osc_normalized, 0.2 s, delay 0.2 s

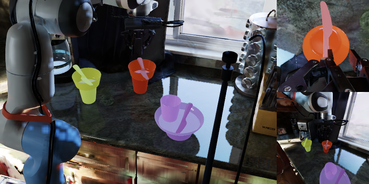R 610 -92 219, 2 2 -100, -41 91 1, 34. Camera -547 -463 889, 77 25 -59, 30 -95 0

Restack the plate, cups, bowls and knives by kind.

[-0.003, 0.004, -0.001, 0.001, -0.006, -0.002, 0.23]
